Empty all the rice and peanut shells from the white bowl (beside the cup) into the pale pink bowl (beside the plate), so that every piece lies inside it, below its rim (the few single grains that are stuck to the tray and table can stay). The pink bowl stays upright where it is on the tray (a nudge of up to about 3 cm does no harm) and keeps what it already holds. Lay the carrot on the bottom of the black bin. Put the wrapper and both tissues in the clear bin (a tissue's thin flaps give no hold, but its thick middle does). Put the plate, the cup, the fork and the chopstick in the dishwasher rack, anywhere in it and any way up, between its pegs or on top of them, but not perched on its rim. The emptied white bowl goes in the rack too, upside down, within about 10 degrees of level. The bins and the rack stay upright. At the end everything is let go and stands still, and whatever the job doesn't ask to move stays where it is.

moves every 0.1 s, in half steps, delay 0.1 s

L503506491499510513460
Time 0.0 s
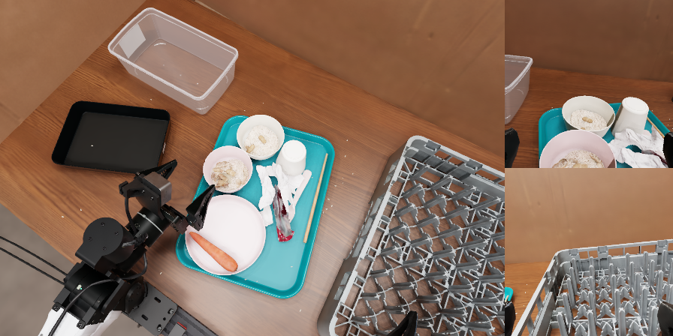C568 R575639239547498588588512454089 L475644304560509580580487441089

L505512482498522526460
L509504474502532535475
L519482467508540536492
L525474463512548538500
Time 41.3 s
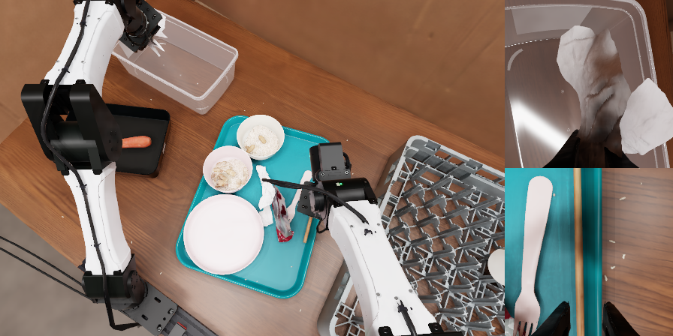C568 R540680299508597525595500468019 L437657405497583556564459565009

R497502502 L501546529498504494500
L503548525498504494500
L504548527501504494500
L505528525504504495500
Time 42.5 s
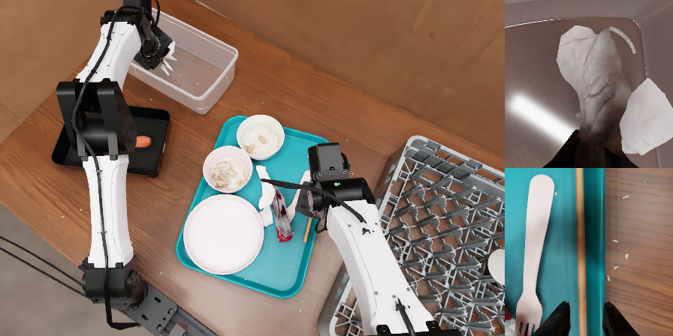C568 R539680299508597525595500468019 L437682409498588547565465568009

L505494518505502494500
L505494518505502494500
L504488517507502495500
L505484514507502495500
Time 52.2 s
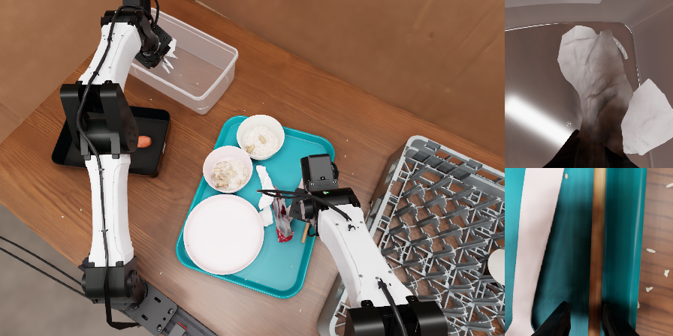C568 R536692300505596526596503471019 L437683411500587549564463567009

R507502495499502496495 L501500502500500500517
R505502497499502498494 L500500500500500500510
R501502497500500500495 L501508494
R501502497500500500495 L501510494
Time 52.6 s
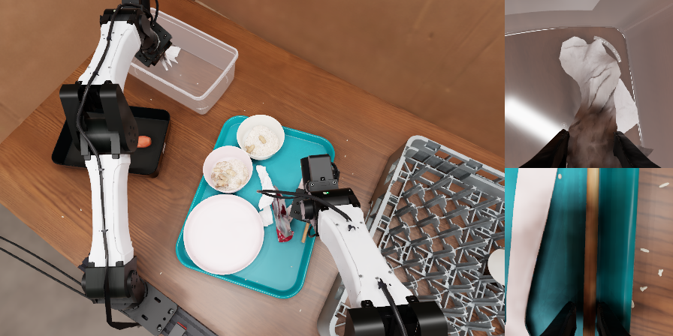C568 R538692300507596526596501470009 L437681412500587550564462566025

R498502497499500503495 L501510494
R498502497499500503495 L501510494
R496502498499500503495 L501510494
R495502496499500503495 L501512494
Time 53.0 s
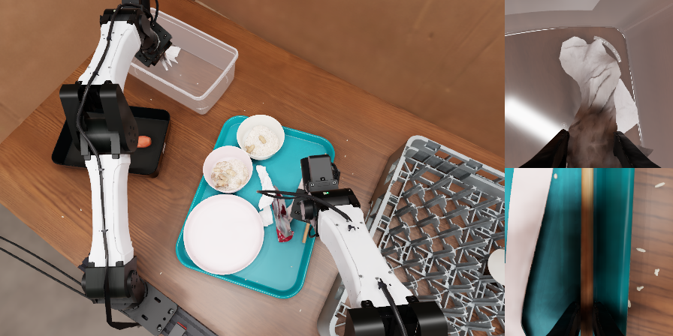C568 R538692299508596526596500470007 L437681412500587550564462566025

R492478506499500503507 L501470502506500501500
R486454515 L501430509513500501500
R486408519 L501388494513500501500
R488368532509500503500 L502348482514500500500
R487334548518500505500 L507328471520500501500
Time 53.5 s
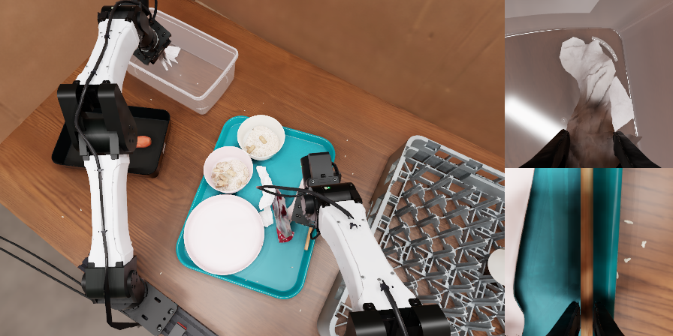C568 R538688293509599513595495471007 L437674410500587550565462566025

R487354558528500505500 L506368481519500499500
R486340561533500506500 L510396466514500500500
R491348540526500506500 L527460445499506503500
R493346536526500506500 L542496424489510505500
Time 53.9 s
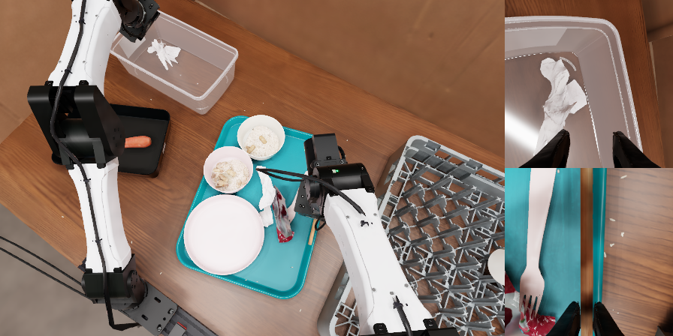C568 R538673295509599513595495471007 L437651406500580560565454561025

R495356535529500507500 L546500427487514506500
R506378515526502506500 L556498427490516507500
R519398496522506507500 L561498423491518508500
R531410481517508507500 L561504419491516508500
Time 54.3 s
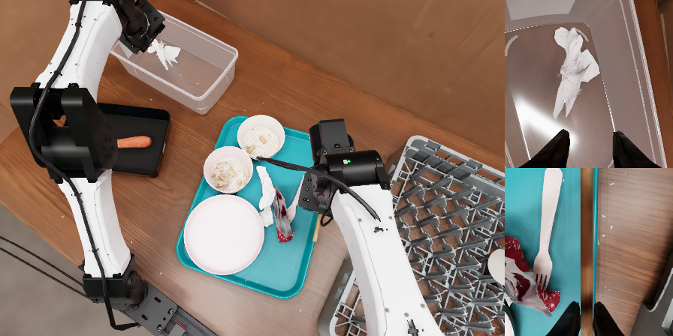C568 R539661294509598515595496469007 L444651395503584555570459559025

R523428487516506509500 L542504442494512509500
R525446473511506509500 L539506441494512509500
R529458461507504510500 L541510433492512510500
R538460447508506512500 L546512419489512512500
